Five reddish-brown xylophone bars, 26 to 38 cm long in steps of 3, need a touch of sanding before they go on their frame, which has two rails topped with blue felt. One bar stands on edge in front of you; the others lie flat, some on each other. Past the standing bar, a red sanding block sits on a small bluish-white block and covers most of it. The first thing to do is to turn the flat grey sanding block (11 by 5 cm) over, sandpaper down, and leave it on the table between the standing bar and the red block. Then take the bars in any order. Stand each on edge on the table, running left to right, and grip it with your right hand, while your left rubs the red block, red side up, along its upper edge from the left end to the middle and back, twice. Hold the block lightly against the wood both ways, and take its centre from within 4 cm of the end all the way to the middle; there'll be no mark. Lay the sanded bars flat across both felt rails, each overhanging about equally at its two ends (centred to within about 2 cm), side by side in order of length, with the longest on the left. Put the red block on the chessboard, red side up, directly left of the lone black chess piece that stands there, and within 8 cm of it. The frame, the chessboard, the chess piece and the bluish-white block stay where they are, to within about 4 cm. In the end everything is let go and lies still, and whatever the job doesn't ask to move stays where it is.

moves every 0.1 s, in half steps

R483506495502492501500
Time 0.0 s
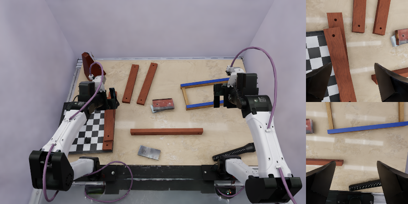C559 R572682359498574567600498505088 L437705371521571567598480492087

R464514488502484501500
R424530473504468501500
R392536462510454503500
R366542453513442504500
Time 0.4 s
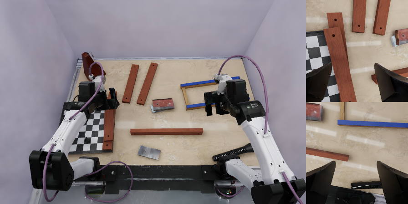C559 R560689353485575564597498525088 L437705371521571567598480492087

R356544452515440506500
R349544454514438508495
R346544456514440510495
R342542454513440512495
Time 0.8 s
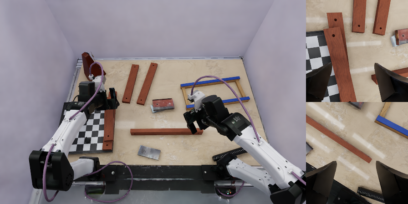C559 R537700341461574554580498560084 L437705371521571567598480492087

R337540453515438514500
R335542452512438516500
R331542451510438515500
R331538449510442517500
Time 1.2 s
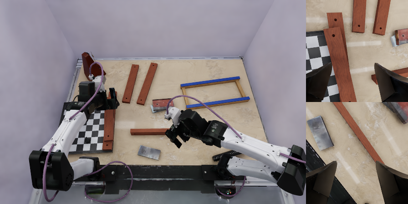C559 R514710330444574538555498584083 L437705371521571567598480492087

R327532444511444520500
R332528441511450522500
R338522439509458521500
R371522450505468514500
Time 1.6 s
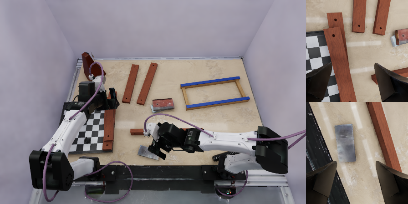C559 R496720320437574524534498594083 L437705371521571567598480492087

R397518461504476509500
R425500486503488511500
R445490497503492511500
R460480503503496511500
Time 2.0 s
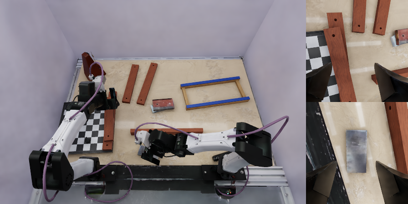C559 R488728315437576517525498597083 L437705371521571567598480492087

R464474504503496511500
R465470505503496513500
R465470505503496513500
R468472504503496511500
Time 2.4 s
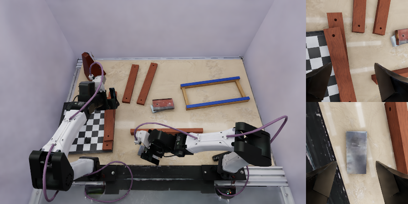C559 R487728315437576517525498597083 L437705371521571567598480492087

R468472504503496511500
R472476503503498511500
R481484501502498507500
R492494498
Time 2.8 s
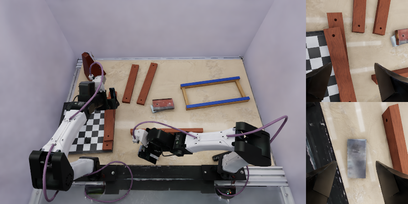C559 R483725316433572518524498597083 L437705371521571567598480492087

hold
hold
hold
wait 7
R504514501499500496493
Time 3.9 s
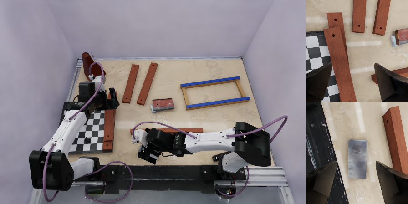C559 R483724315433572518524498597082 L437705371521571567598480492087

R506524502498500493493
R512546503495502486495
R515562504495502480500
R517566505495502480500
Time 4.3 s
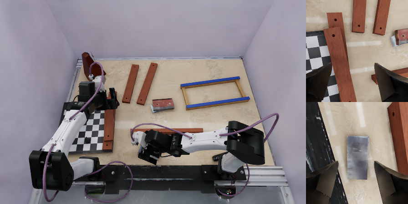C559 R485732315439577516524498597077 L437705371521571567598480492087

R517562505495502480500
R515544506495502486500
R511530507496502491500
R509518507498502493500
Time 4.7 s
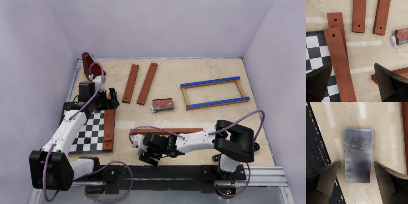C559 R487739314445582514523499597077 L437705371521571567598480492087

R506512508
R506510508499502496460
R509510507499502496460
R510510509501502496460
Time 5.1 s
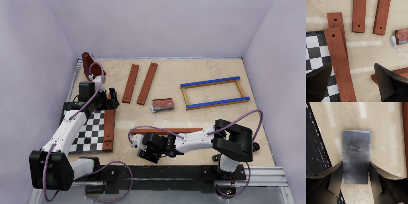C559 R486739314445583514523499597051 L437705371521571567598480492087

R512510508499502496460
R513508506499502496460
R513508506499502496460
R508494508501502502490
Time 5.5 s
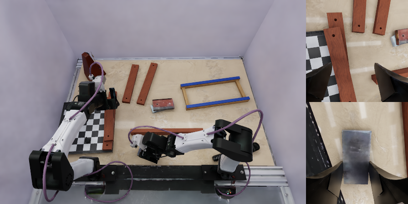C559 R486739314445583514523499597051 L437705371521571567598480492087

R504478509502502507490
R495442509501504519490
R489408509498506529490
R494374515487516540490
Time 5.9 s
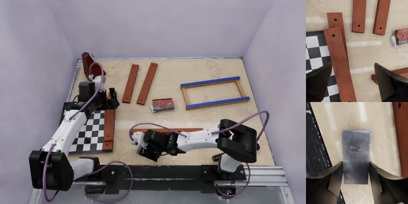C559 R485733316440579515524500597051 L437705371521571567598480492087

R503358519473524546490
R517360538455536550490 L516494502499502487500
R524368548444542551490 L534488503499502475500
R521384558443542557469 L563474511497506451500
